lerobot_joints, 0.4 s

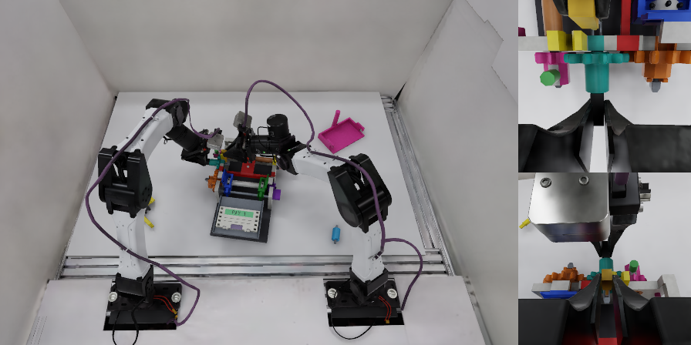R joints 31 116 75 24 -49 -11, 393 78 160, 15 97 -18, 99 -15 -1, 9. L joints -11 123 107 -71 37 87, 404 155 96, -8 -59 -80, -99 15 -1, 12. Camera -170 -14 946, 53 -1 -85, -1 -100 0
{"right_j1.pos": 30.7, "right_j2.pos": 115.5, "right_j3.pos": 75.3, "right_j4.pos": 24.5, "right_j5.pos": -48.9, "right_j6.pos": -11.4, "right_grip.pos": 10, "left_j1.pos": -11.4, "left_j2.pos": 123.2, "left_j3.pos": 106.8, "left_j4.pos": -71.2, "left_j5.pos": 36.6, "left_j6.pos": 87.3, "left_grip.pos": 12}

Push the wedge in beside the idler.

{"right_j1.pos": 30.8, "right_j2.pos": 115.7, "right_j3.pos": 74.8, "right_j4.pos": 25.6, "right_j5.pos": -48.9, "right_j6.pos": -11.4, "right_grip.pos": 0, "left_j1.pos": -11.3, "left_j2.pos": 123.2, "left_j3.pos": 106.8, "left_j4.pos": -71.2, "left_j5.pos": 36.6, "left_j6.pos": 87.3, "left_grip.pos": 0}
